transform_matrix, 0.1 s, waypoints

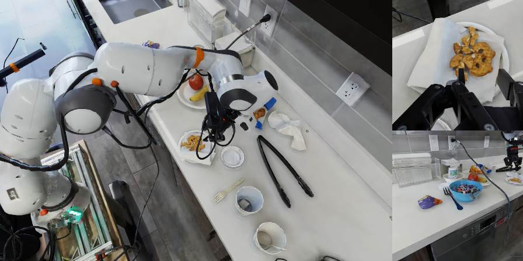R 568 -70 84, -48 22 -85, 40 92 1, 46. Camera 313 -444 880, 25 44 -86, 87 -49 0
matrix: -0.780 0.397 -0.484 0.568 0.332 0.918 0.219 -0.070 0.531 0.010 -0.847 0.084; gripper: 0.046

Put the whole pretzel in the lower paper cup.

matrix: -0.730 0.451 -0.513 0.575 0.367 0.892 0.263 -0.054 0.576 0.004 -0.818 0.066
